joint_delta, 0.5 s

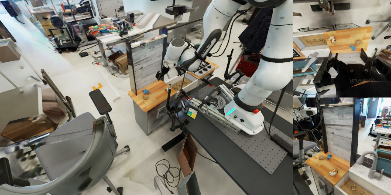R joints 17 21 5 -136 -50 169 69, 491 227 237, 28 -2 -96, -1 100 -2, 89. Camera -109 727 884, 57 -33 -75, -50 -86 0

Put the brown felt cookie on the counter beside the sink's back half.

R610627425611402544627500
